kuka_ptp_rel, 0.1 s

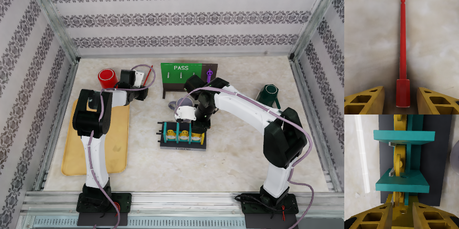R joints 41 105 87 -66 -11 -47, 258 -42 125, -3 22 -98, 100 -3 -4, 19. L joints -9 123 72 5 5 5, 521 208 15, 66 -19 -72, -27 -96 0, 32. Camera -185 17 963, 51 3 -86, 1 -100 -3

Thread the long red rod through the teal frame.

R: PTP_REL {A1 0.02, A2 -0.08, A3 0.05, A4 -0.04, A5 0.00, A6 0.04}
R: GRIP(19.7)
L: PTP_REL {A1 -0.03, A2 0.09, A3 0.04, A4 -0.01, A5 -0.01, A6 -0.01}
L: GRIP(31.2)
